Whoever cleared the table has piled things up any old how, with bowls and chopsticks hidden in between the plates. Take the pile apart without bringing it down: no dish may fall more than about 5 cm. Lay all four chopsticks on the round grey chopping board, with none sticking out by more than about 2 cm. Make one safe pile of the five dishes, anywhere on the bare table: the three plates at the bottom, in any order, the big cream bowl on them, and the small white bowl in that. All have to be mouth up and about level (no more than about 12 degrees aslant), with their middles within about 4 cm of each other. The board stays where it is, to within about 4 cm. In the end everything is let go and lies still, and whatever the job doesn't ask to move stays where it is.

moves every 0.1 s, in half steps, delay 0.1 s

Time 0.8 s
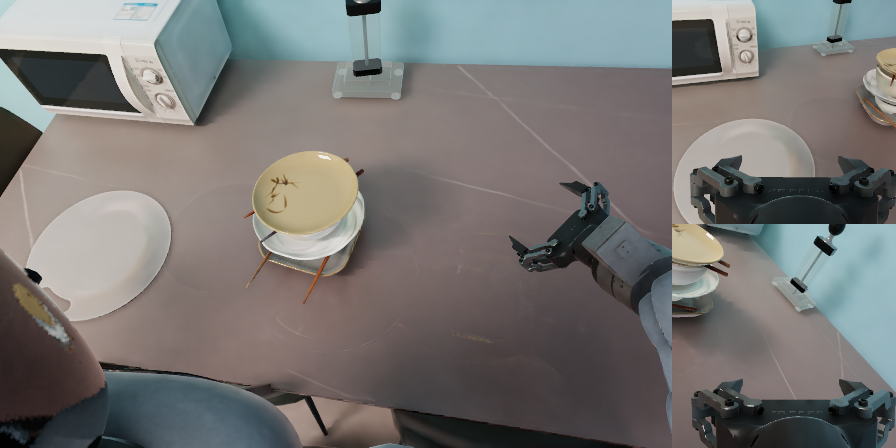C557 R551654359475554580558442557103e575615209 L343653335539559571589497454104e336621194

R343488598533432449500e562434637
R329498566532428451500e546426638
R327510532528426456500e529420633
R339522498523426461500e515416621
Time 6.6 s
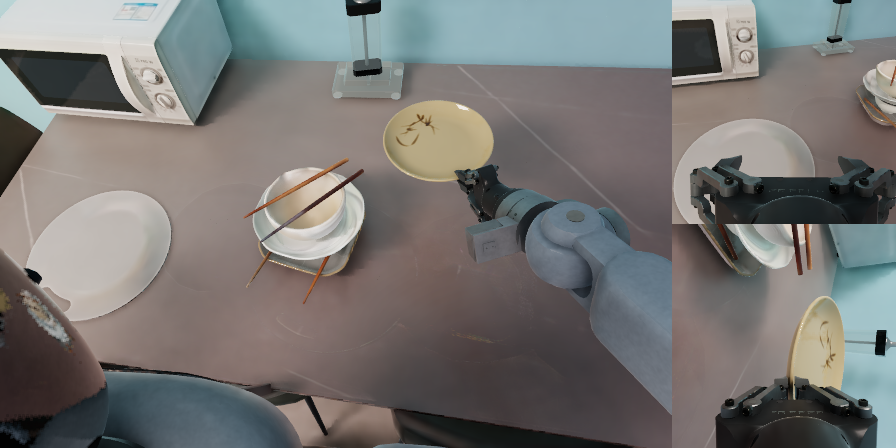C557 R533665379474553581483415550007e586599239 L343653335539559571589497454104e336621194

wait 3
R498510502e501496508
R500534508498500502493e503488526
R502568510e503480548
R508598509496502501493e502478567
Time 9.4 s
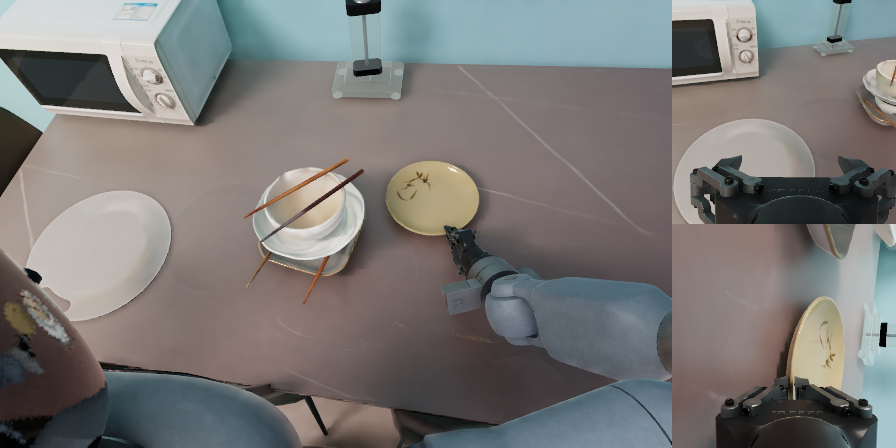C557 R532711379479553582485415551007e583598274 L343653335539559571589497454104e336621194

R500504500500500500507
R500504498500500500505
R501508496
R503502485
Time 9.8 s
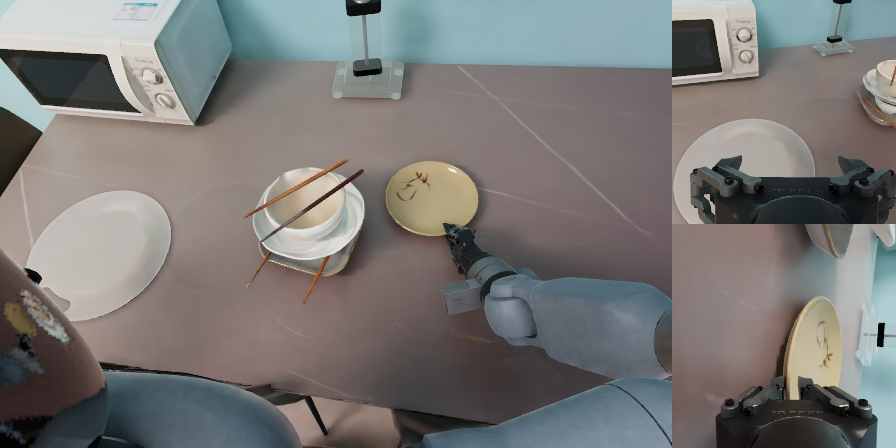C557 R532710380479552583486415550015e583598274 L343653335539559571589497454104e336621194

R506494477
R507490472
R505488471
R503490473
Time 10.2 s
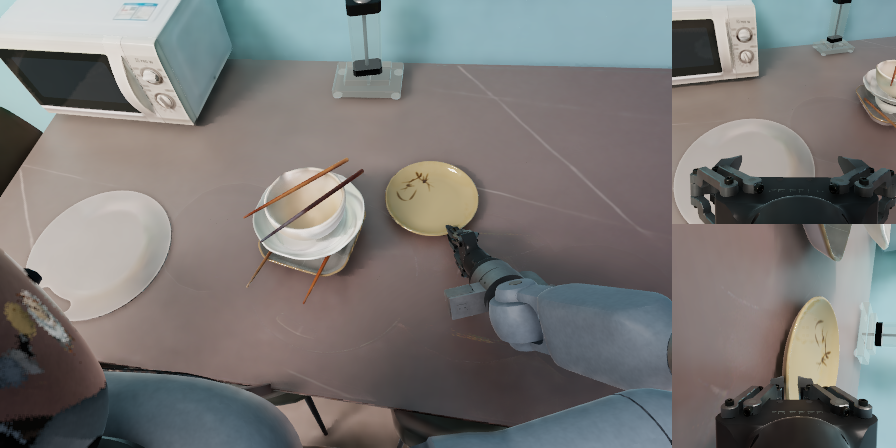C557 R534708376479552583485415550015e584597269 L343653335539559571589497454104e336621194

R504488477498500500511
R503482481498500500511
R499490486498500500508
R496500491
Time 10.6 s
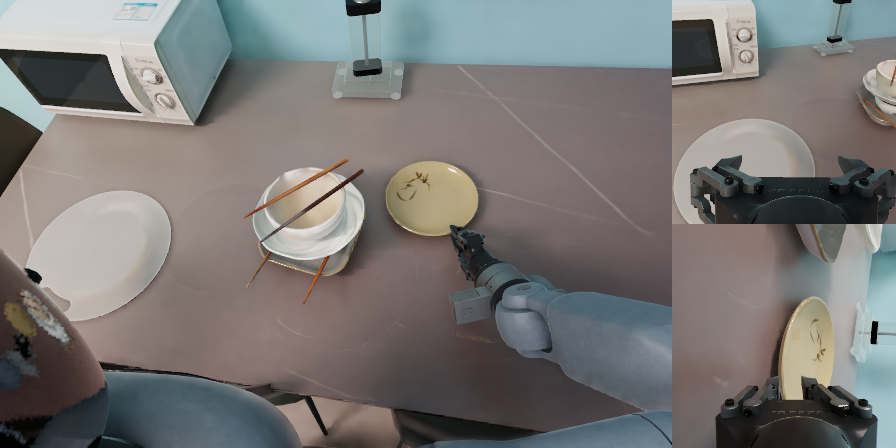C557 R534704373479552583486415550025e585596263 L343653335539559571589497454104e336621194

R499506492
R500508492
R499508492
R499506494
R499504496
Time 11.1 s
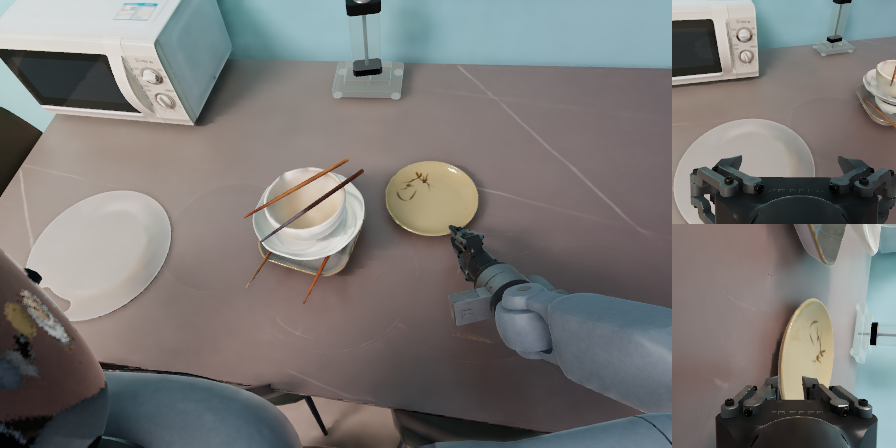C557 R534704373479553582485415551025e585596263 L343653335539559571589497454104e336621194

R500502498
R500502498
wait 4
L503498504e496500503
L509494515502502500500e488498512
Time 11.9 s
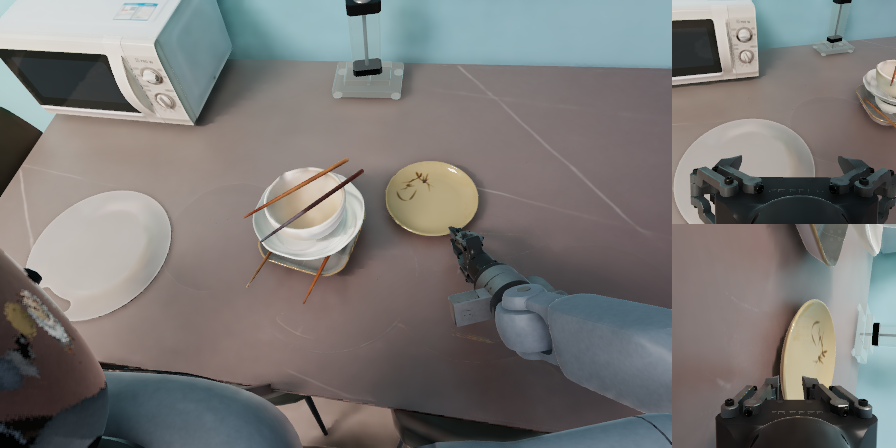C557 R534705372479553582485415551025e585596263 L343653335539559571589497454104e335621195

L520490531504506499500e474494525
L533486545504510497500e461492540
L541482557503512495500e451488554
L549478568505512495500e447486565
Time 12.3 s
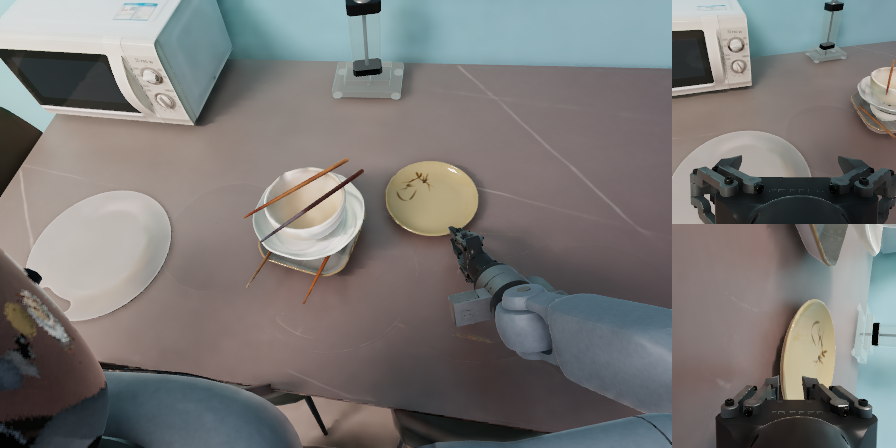C557 R534705372479553582485415551025e585596263 L350649344544556570586497448104e328619203

L561478574505514495500e443482576
L574478580503516495500e442476590
L584478582503516495500e442470602
L597478582501516496500e448466613
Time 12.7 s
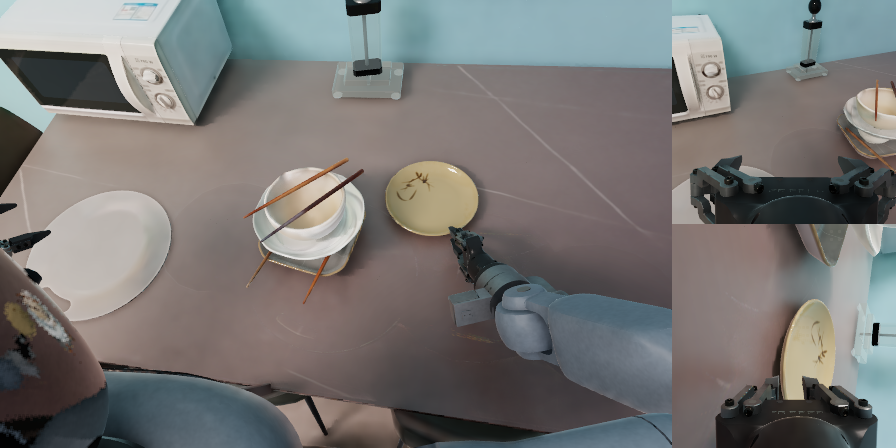C557 R534705372479553582485415551025e585596263 L365644361554551567579496439104e316614222

L608484579499518496500e454462625
L618488576497518496500e464456635
L623494569496516499500e475452639
L629500559494516501500e490448642
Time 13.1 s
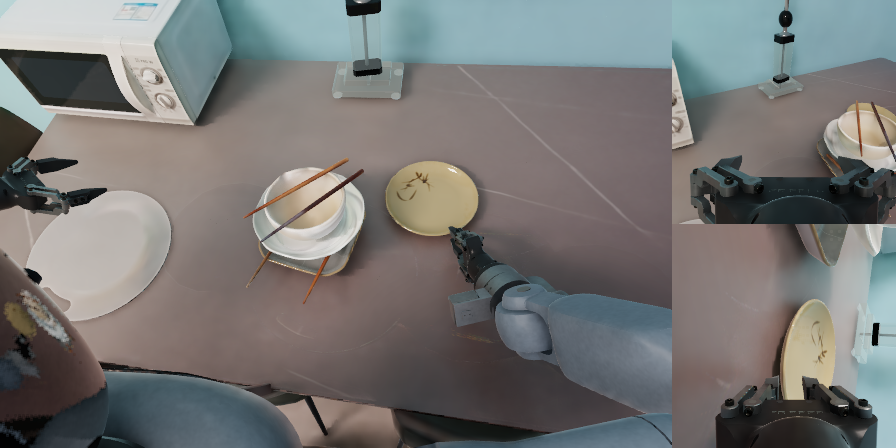C557 R534705372479553582485415551025e585596263 L390641377563551559571493430104e309605249

L634508550490514502500e503446646
L634518542489512504500e519444645
L632526532489512508500e533440642
L628532523490512512500e548438636
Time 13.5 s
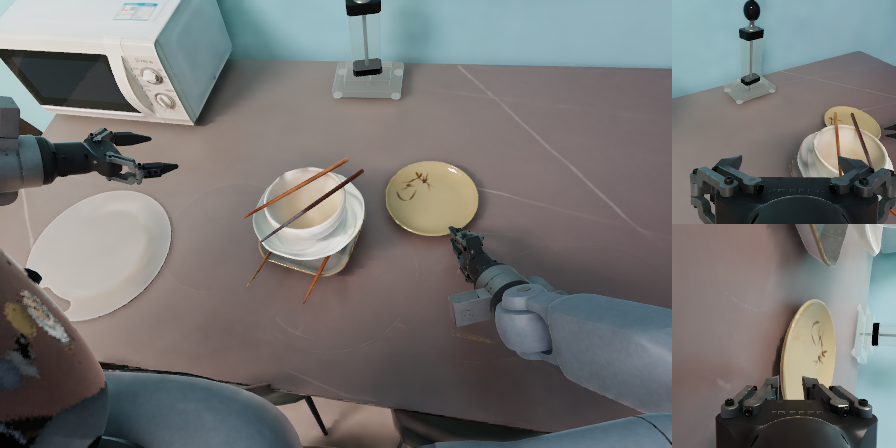C557 R534705372479553582485415551025e585596263 L419644386567557548564489424104e312593279

L623540514490510514500e558442627
L615546505491508516500e569444617
L605548497491508518500e577446606
L594550491492506520500e583450594
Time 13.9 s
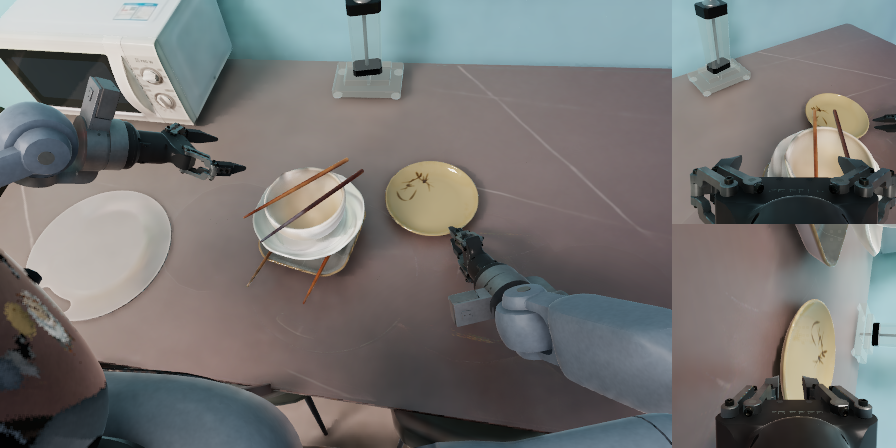C557 R534705372479553582485415551025e585596263 L444653386563567539560490421104e326582303

L581550489493504520500e584456580
L569550487495504519500e582460568
L556548485497504517500e578464557
L546542485499502516500e572470546
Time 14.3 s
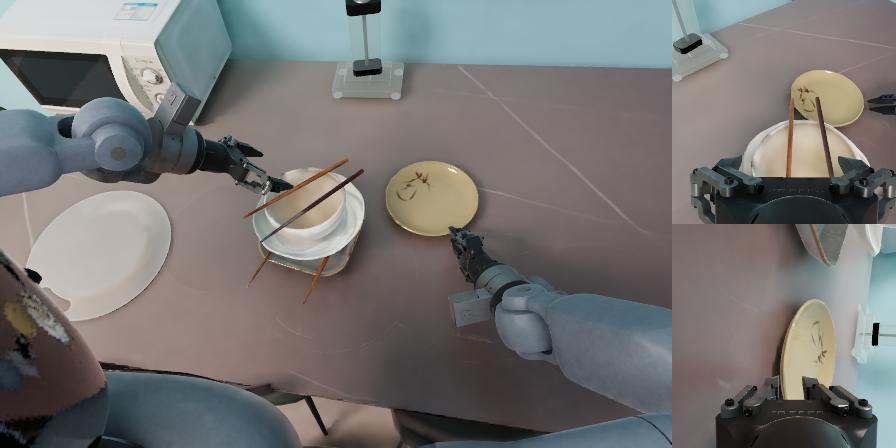C557 R534705372479553582485415551025e585596263 L460663383555576534559494419104e342573319

L534536488499500516500e563476535
L529528491498502513500e552482527
L517520495500502508500e538488517
L506512499e520492508
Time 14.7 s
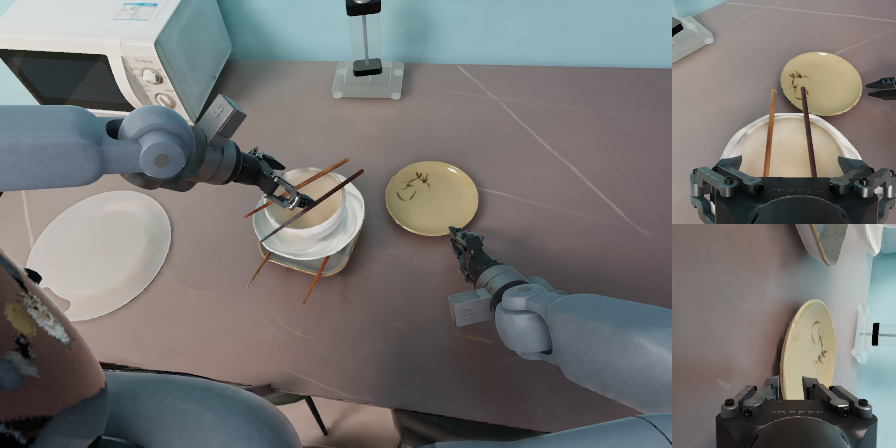C557 R534705372479553582485415551025e585596263 L466669380548581533558499418104e353569325

L500504502e509496502
hold
hold
hold
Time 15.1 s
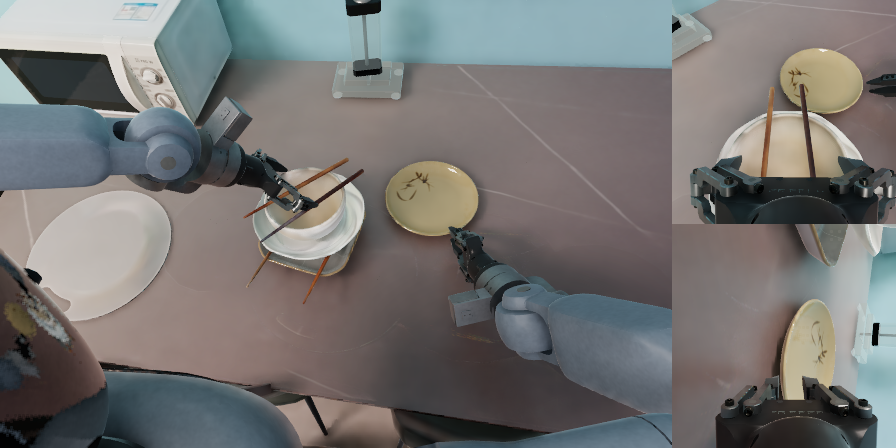C557 R534705372479553582485415551025e585596263 L466670380547582533558499418104e355569326

hold
L501512504500500502476
L503522506500500502476
L501530504500500500482
L498532500500498500495e518494507
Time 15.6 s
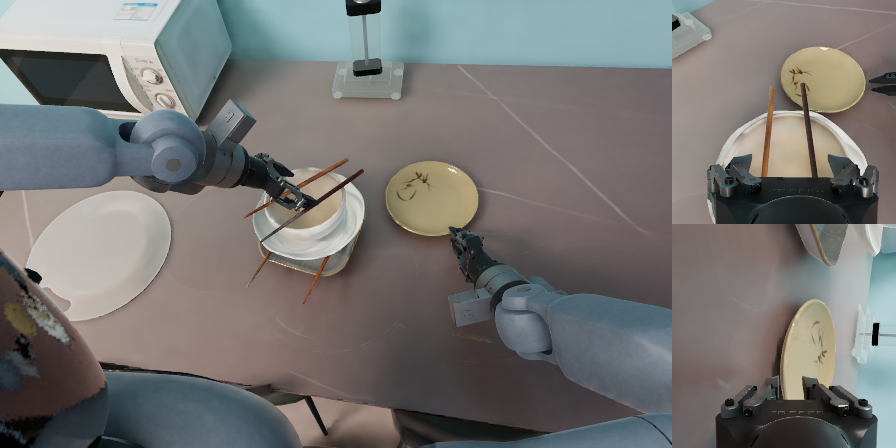C557 R534705372479553582485415551025e585596263 L467673381547582534558500418080e357569327

L498530498e521488506
L498516498
L498506500500500500460
L500502500500502500460
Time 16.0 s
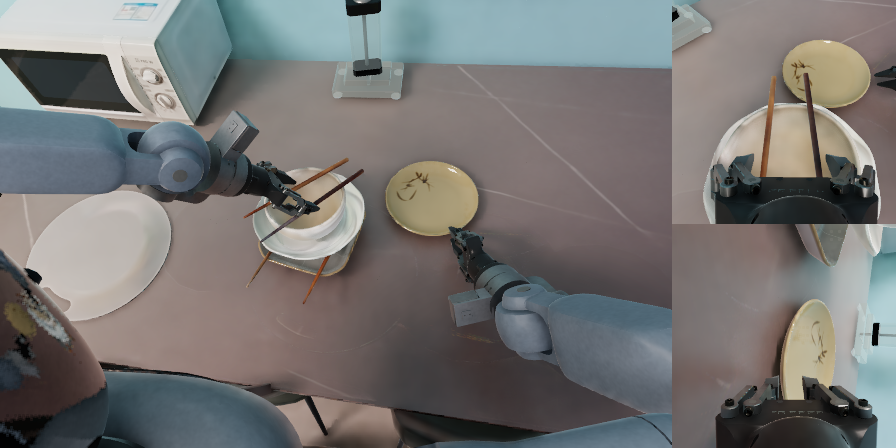C557 R534705372479553582485415551025e585596263 L467677381547582534559500419069e359568328

L500502500500502500460
L498502500500500500460
L500502498498500500462
L500502498498500500475
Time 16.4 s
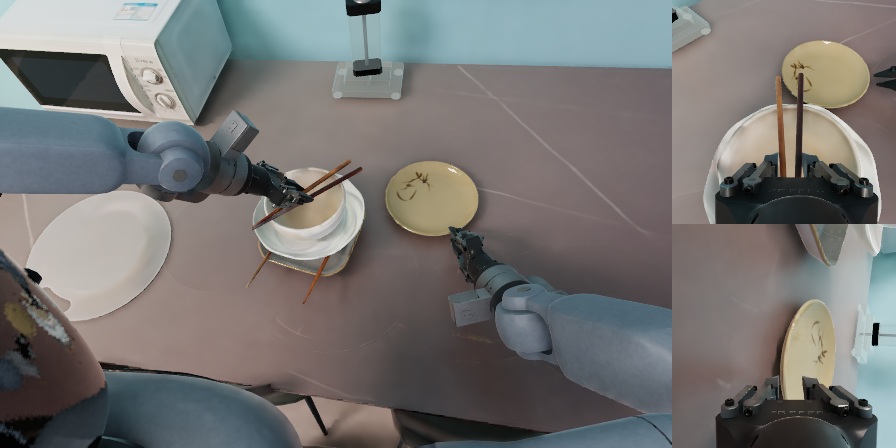C557 R534705372479553582485415551025e585596263 L467677381547582533558500419013e359568328

L500500500500500500488
L500500500500500500488
L500500500500500500488
L500488498
L500476498
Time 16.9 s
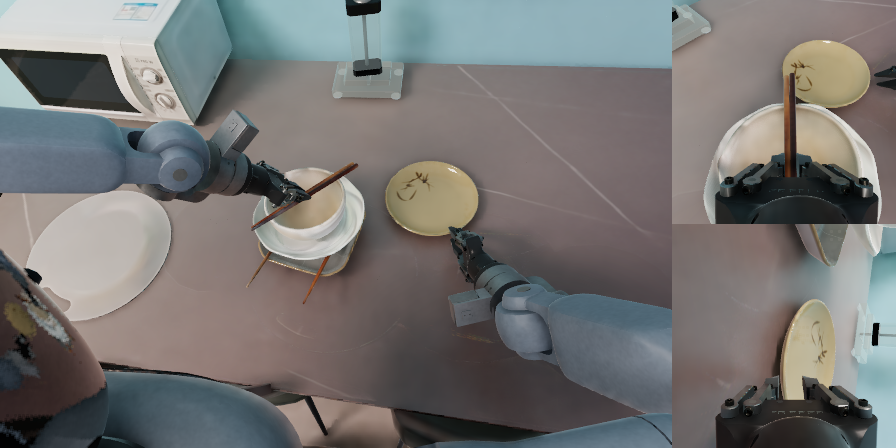C557 R534705372479553582485415551025e585596263 L466677381547582533558500419013e359567327

L502468500
L504466501e508466488
L504468499e512462488
L502468502
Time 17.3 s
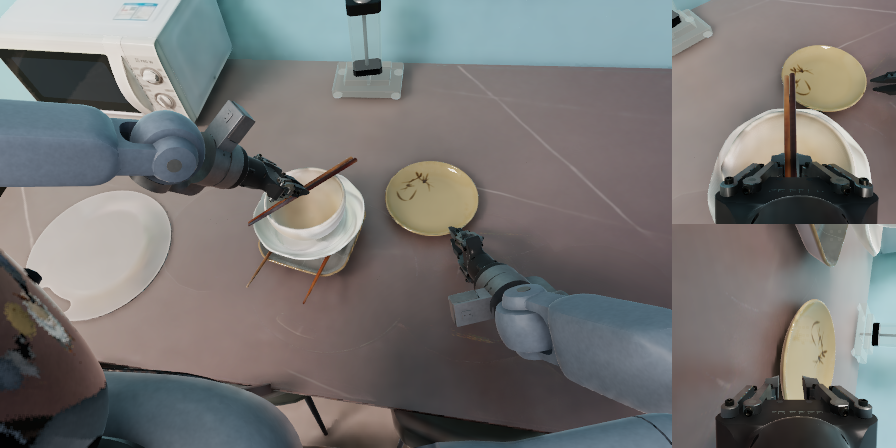C557 R534705372479553582485415551025e585596263 L467671381547582533558500419013e359564326

L500470500
L502470500
L504478499e506478491
L504488499e507482495
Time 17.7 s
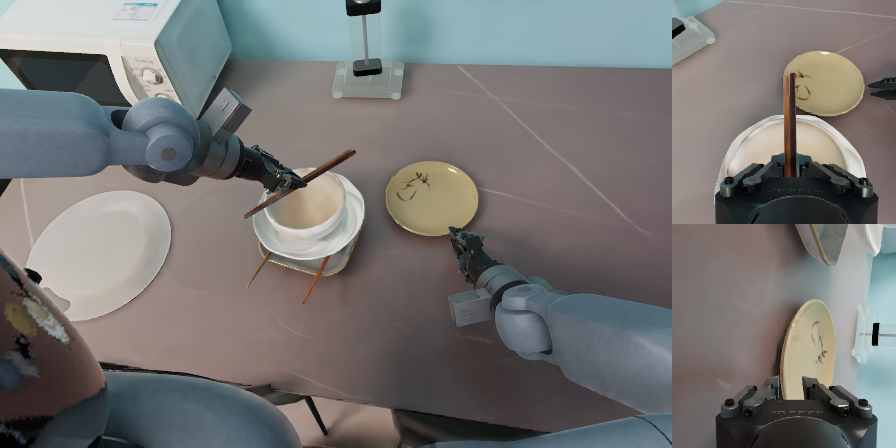C557 R534705372479553582485415551025e585596263 L467666381547582533558500419013e359560324

hold
hold
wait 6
L490502512502494498490e494504499
L460506546502476491490e475516497
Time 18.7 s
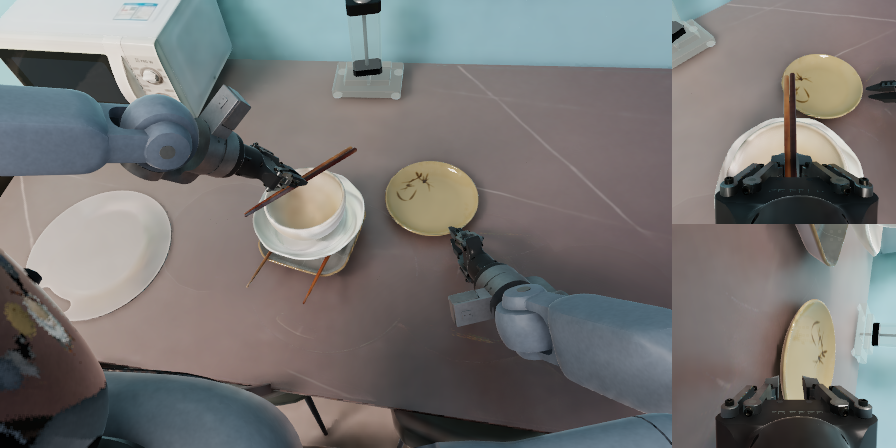C557 R534705372479553582485415551025e585596263 L467665382547581534559500419013e358560323

L411518588503452485490e448536491
L351536615505430483490e428552485
L286558617503410483490e416562473
L226584590500398488490e409568462
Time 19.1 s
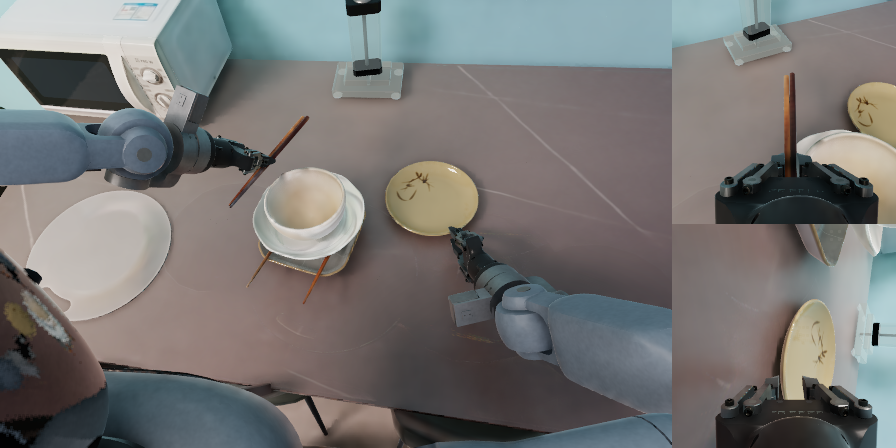C557 R534705372479553582485415551025e585596263 L437671404534574558590493457013e347567319

L183610537493390495490e412570453
L309574501494436499490e452540470
L312576464490438502490e455538468
L250592425487412505490e442548452
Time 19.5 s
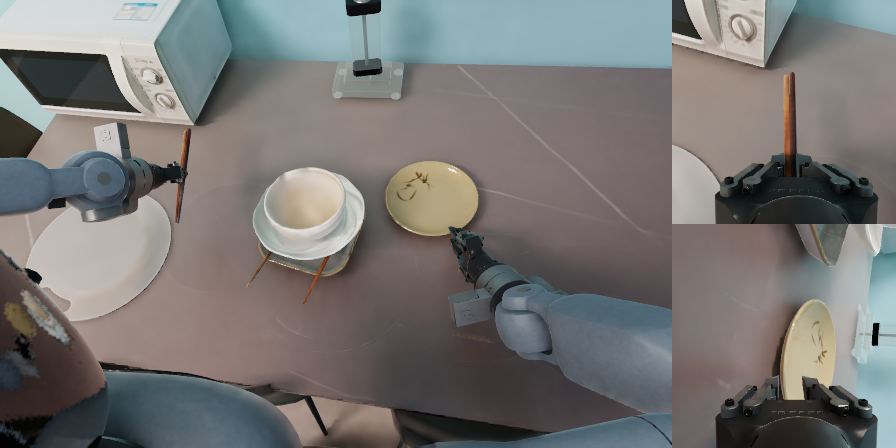C557 R534705372479553582485415551025e585596263 L388687408497576565598489517013e333578312

L320582430487442505490e459536465
L367562419487454505490e470526471
L356554407489444506490e469526465
L383556410487458506490e474524470
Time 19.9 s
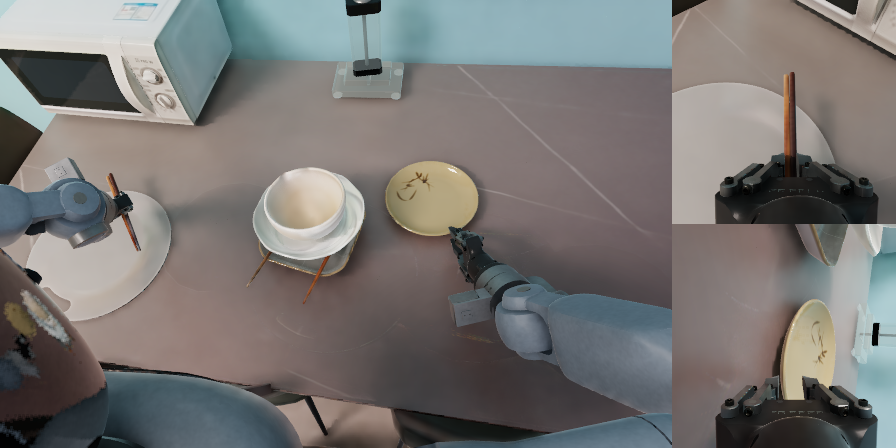C557 R534705372479553582485415551025e585596263 L349703388466581548580498560013e325584305

L459522463494486501490e490510488
L491500498
L496498501
L496500499
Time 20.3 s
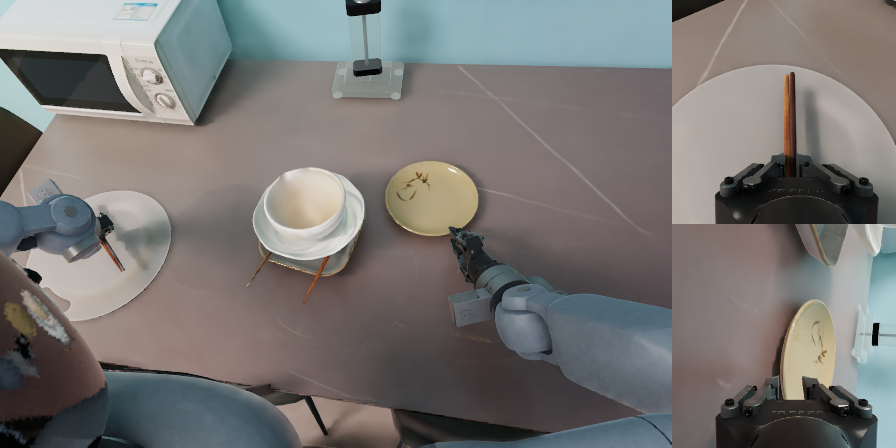C557 R534705372479553582485415551025e585596263 L345706384463582544576500565013e323586302

L496502499
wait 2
L496512499
L496522501
L496524501
L498518500
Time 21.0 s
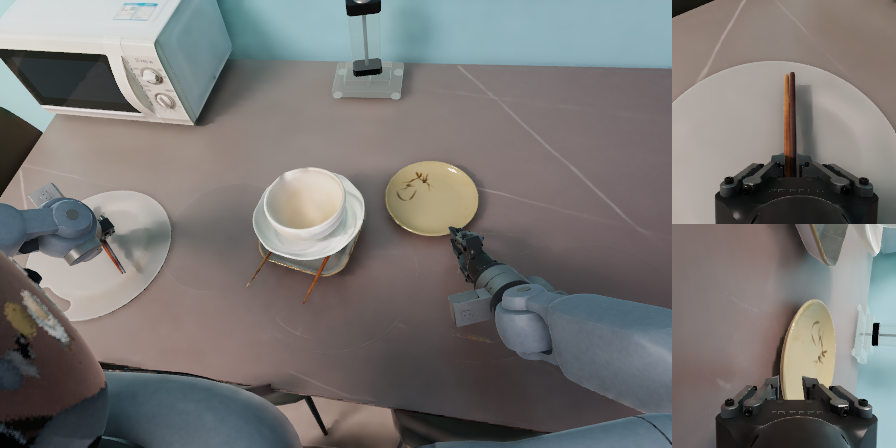C557 R534705372479553582485415551025e585596263 L344709384463582544576500565013e323588303

L500512500e496518499
L500508502e495520497
L500504502500498500516
L500498502500500500516
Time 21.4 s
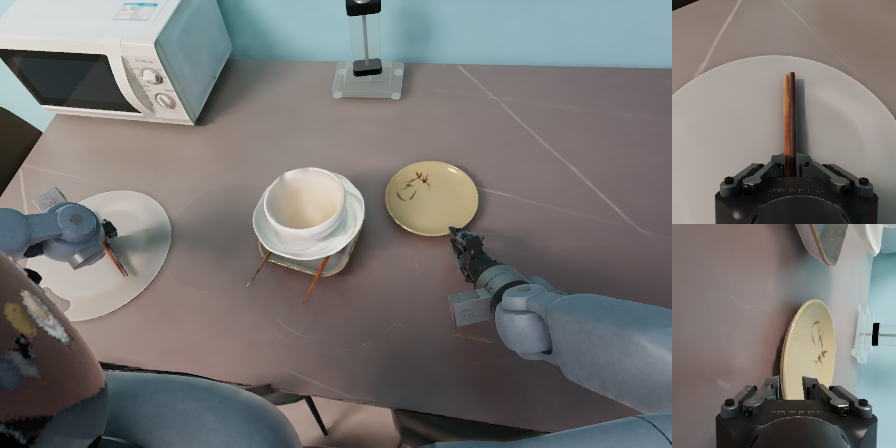C557 R534705372479553582485415551025e585596263 L344711383463582543576500565014e323590303

L501496504500500500513
L501496504
L500486502
L502474502e488502482
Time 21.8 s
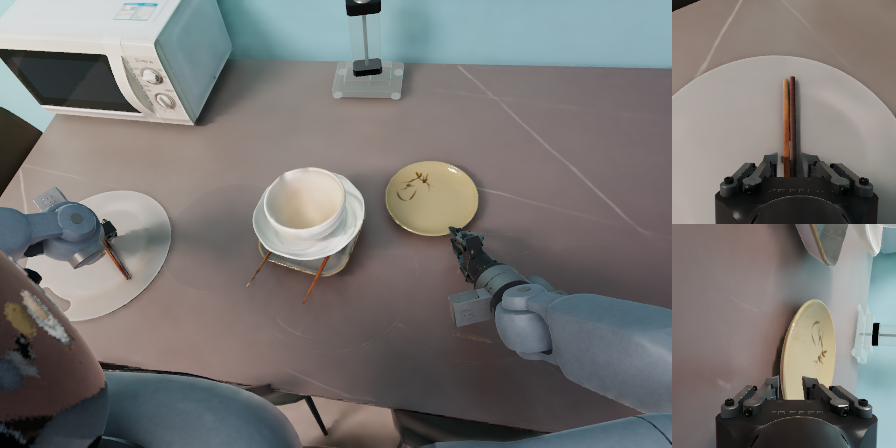C557 R534705372479553582485415551025e585596263 L343710383463582543576500565027e322590302

L502470502e486502478
L504474499
L504472499
L504470501
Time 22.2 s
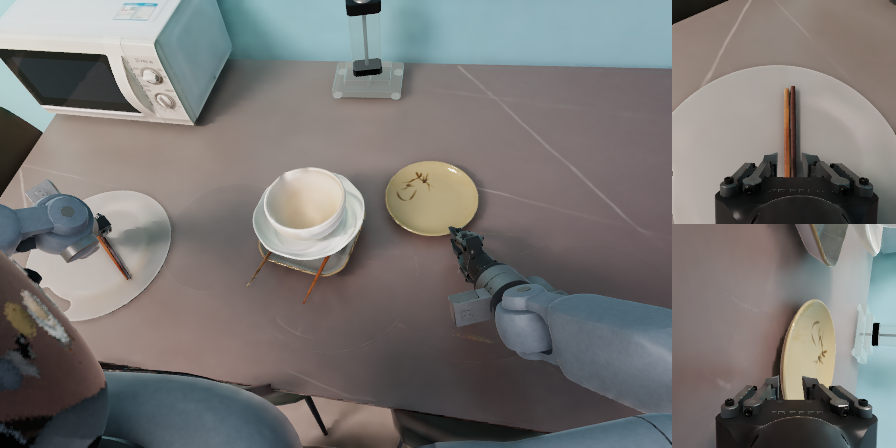C557 R534705372479553582485415551025e585596263 L343705383462582543576500565027e321589299

L504482501
L504494501
L502498500
hold
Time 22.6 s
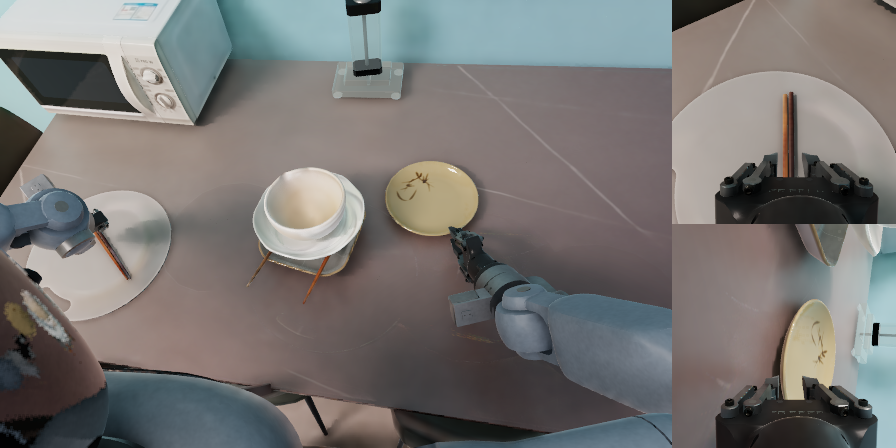C557 R534705372479553582485415551025e585596263 L344702384463582543576500565027e320589298

R498496500e500498500
R491488506500496500500e498492502
R481478510498494500500e497482507
R472466513496492501500e496472509
R466454514496492501500e496464509
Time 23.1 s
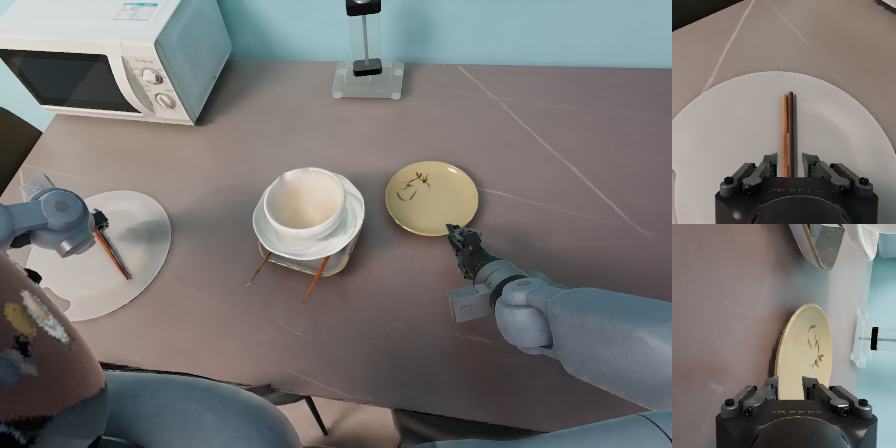C557 R531701373476555580484416552025e585592263 L344702384463582543576500565027e320589298

R470446514498492498500e495456507
R471442509497490496500e493450503
R477440506495490495500e491446496
R484438501495492495500e492444489
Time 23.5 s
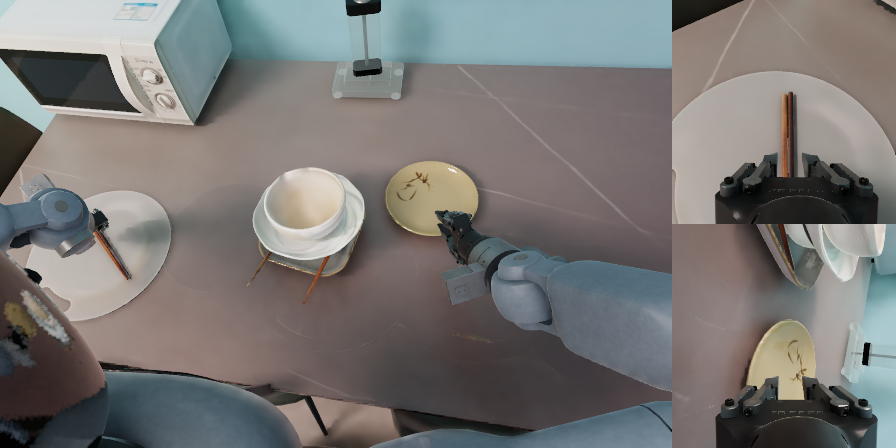C557 R526691375472558577479419554025e584583264 L344702384463582543576500565027e320589298

R491438498497494494500e491444483
R499444492497496493500e490450479
R502450491495496495500e492456477
R502458491497498496500e492464477
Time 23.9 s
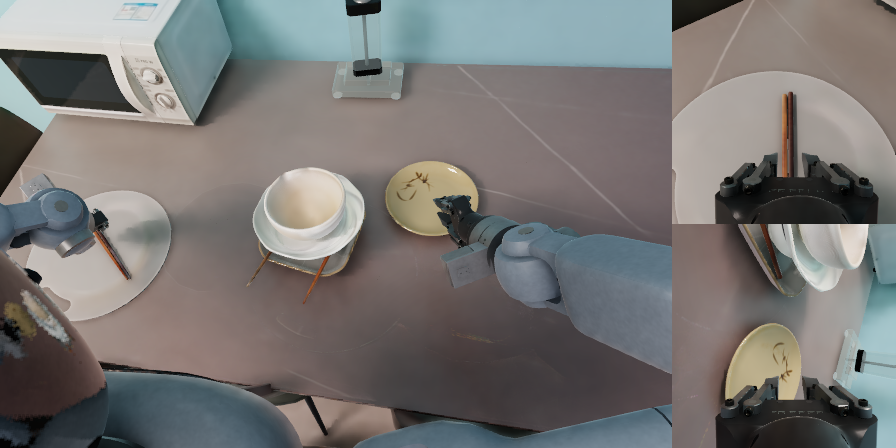C557 R525680373472562573474422556025e582574261 L344702384463582543576500565027e320589298

R505468493499500496500e493474483
R503484493e496484489
R500492498e497492496
hold
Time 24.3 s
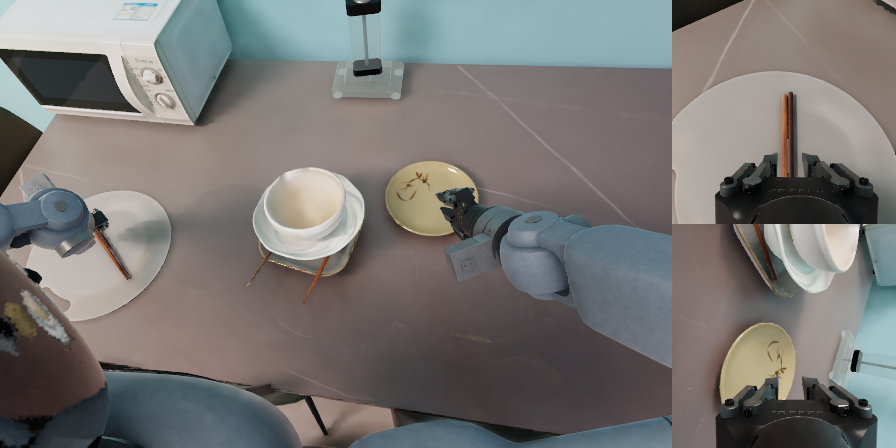C557 R526676372473563573473422557025e581570258 L344702384463582543576500565027e320589298

hold
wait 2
R502500502495498497500e495490507
R507504507488494492500e484472525
R510500519481488485500e471450550
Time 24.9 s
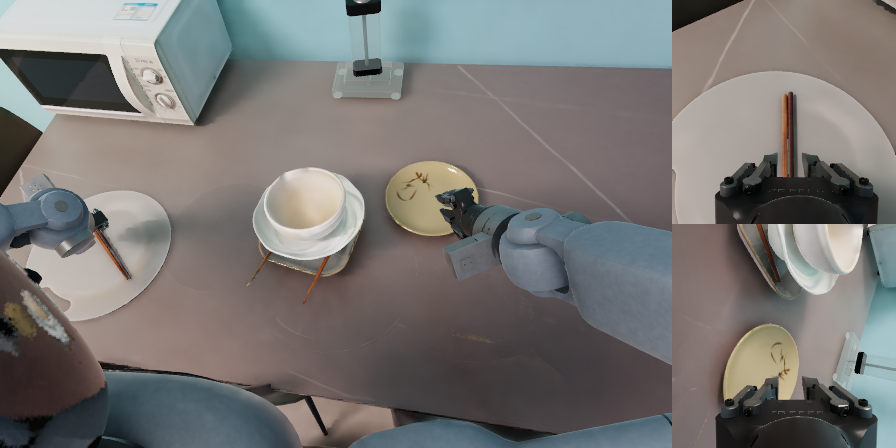C557 R526676372473567569469426560025e578566262 L344702384463582543576500565027e320589298

R505500526473480477500e454436572
R484490532469472473500e436430591
R455482531464468472500e418432607
R422476529462462472500e401440614
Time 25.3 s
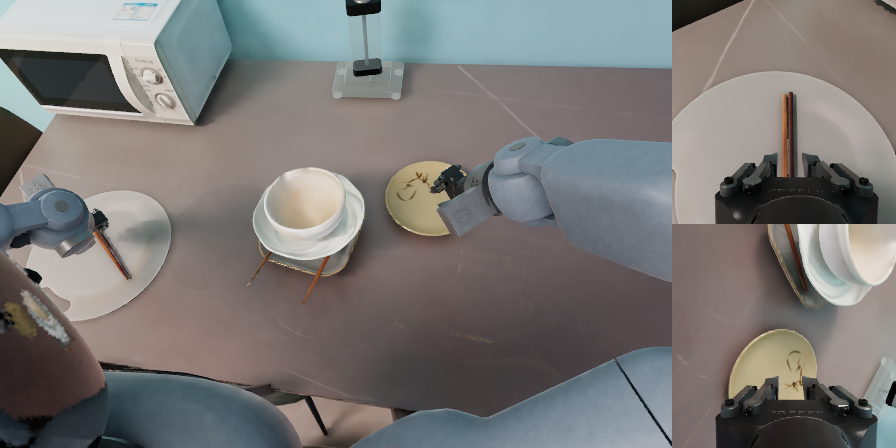C557 R522676375476586545446450567025e566554278 L344702384463582543576500565027e320589298

R390474519463456476500e391456616
R369478506465452478500e386472609
R362484493470452481500e390486596
R371488485475458484500e403498577
